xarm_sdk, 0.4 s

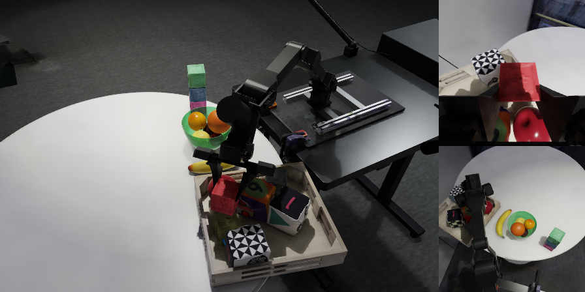R 561 319 116, 55 50 -67, 67 -74 0, 43. Camera 822 775 741, -35 -65 -67, -88 47 0
arm.set_servo_cartesian([561.0, 319.0, 116.1, 179.8, -47.6, 42.5])
arm.set_gripper_position(427)

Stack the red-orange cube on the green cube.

arm.set_servo_cartesian([571.4, 199.7, 148.0, 180.9, -45.9, 27.8])
arm.set_gripper_position(377)
